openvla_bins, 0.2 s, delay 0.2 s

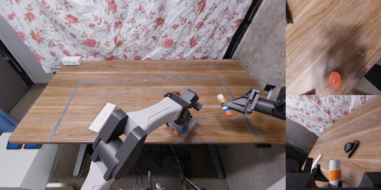R 368 46 594, -73 -32 60, 56 22 80, 23. L 156 174 660, 29 44 85, 69 52 -50, 74. Camera 643, -1 -69 -73

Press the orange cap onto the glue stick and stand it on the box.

128 128 128 128 128 128 0 128 128 131 129 129 128 255
